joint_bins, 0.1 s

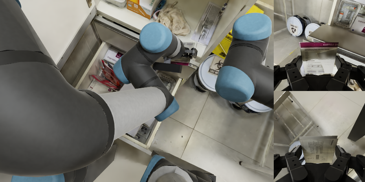R joints -198 -90 130 -123 -120 138, 354 -336 127, -26 -44 -86, -47 84 -29, 71. L joints -226 -65 124 -179 -94 135, 491 -116 60, 29 -40 -87, 11 92 -38, 71. Camera 151 2 758, 23 4 -97, 17 -99 0

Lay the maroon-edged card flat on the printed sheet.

128 128 128 128 128 128 180 132 138 113 133 122 141 180
